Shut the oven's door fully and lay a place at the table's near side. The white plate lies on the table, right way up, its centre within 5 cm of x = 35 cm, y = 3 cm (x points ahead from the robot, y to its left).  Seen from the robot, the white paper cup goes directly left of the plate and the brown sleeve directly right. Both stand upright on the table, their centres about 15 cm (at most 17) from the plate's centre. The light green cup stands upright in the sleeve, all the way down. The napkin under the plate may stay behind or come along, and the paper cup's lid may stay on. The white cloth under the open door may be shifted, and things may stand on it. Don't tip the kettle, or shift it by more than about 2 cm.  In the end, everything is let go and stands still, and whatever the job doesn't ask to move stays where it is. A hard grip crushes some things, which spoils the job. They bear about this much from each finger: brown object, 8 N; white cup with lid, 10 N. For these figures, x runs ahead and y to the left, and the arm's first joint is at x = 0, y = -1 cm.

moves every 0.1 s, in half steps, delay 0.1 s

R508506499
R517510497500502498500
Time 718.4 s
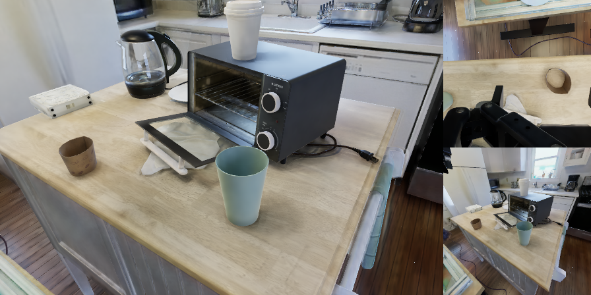C532 R416508373497597476422513561088e356445288

R538524495502506498460
R559534490503510496460
R580546484503512494460
R591550482503514492460
R589550482503512492469
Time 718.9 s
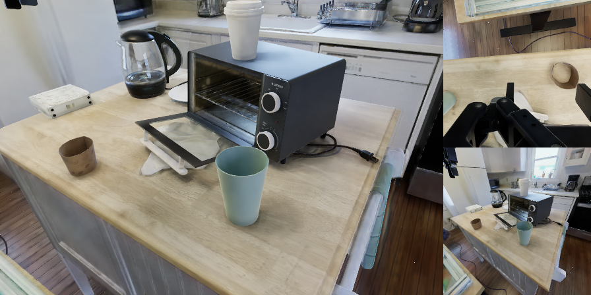C532 R423513372497598478425512565062e357444289

R587550479503512494478
R589550480503512494487
R591550478503512494500
R568536484501506494500
R568536484501506494500
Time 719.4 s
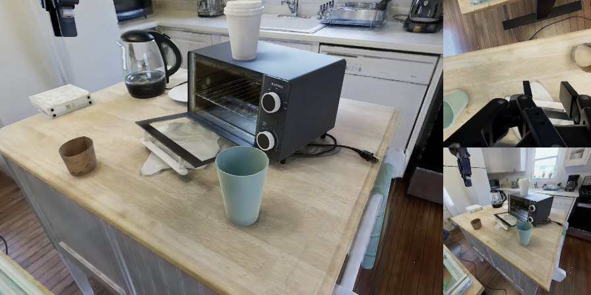C532 R438522370498598481432512572036e360442293

R574538483501508494500
R585546481503510492500
R566536482501506494500
R569538480501506494500
R575540481501508494500
